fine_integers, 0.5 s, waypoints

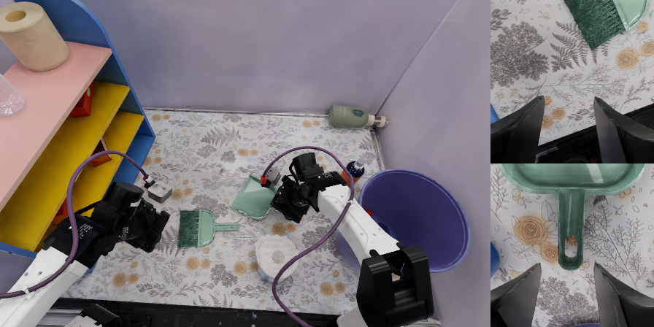R 333 -183 77, 16 34 -93, 89 -45 -1, 52. L 227 201 163, 40 -21 -89, -45 -89 0, 46. Camera 48 -37 864, 49 0 -87, 2 -100 2
33287,-18345,7650,-24634,-15096,-4713,5212,22749,20112,16281,28719,-6833,6830,4620

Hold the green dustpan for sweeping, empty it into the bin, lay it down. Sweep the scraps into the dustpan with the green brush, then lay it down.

32997,-18562,11683,-24482,-15195,-5086,5248,22776,20098,16275,28718,-6834,6830,4618
